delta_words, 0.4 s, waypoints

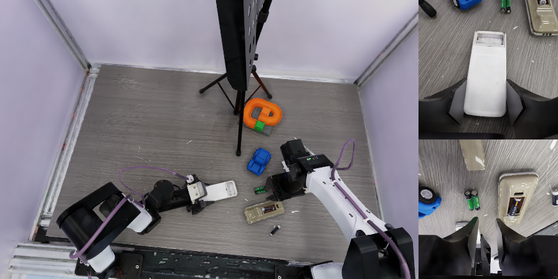R 203 838 172, -8 100 -3, 21 -1 -98, 26. L 5 874 177, 92 29 28, 30 -1 -96, 55. Camera 892, 1 92 40, 100 -1 0

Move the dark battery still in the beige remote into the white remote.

R left 9 up 14 near 29 cw 8 tipright 2 close 1 L left 6 down 9 away 3 ccw 1 tipleft 2 close 40
